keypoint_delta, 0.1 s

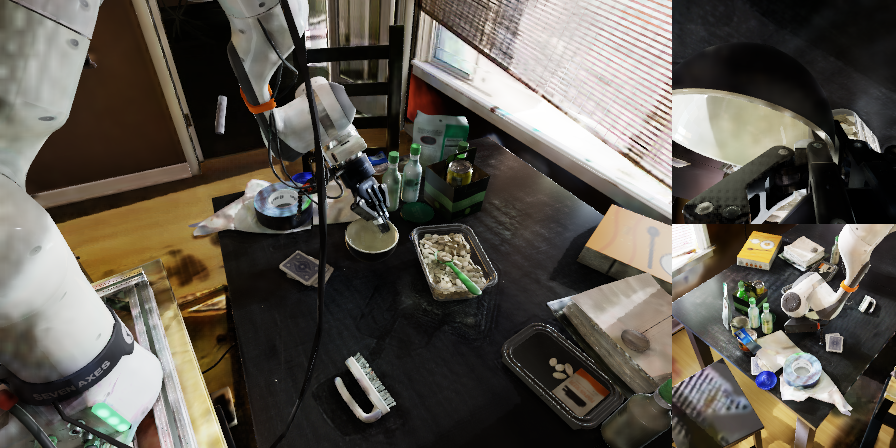R 97 553 630, 47 75 -47, 53 18 83, 9. Camera 631, -2 65 76, 100 2 0

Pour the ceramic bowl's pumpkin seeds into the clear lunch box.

R505534498510497505500495491
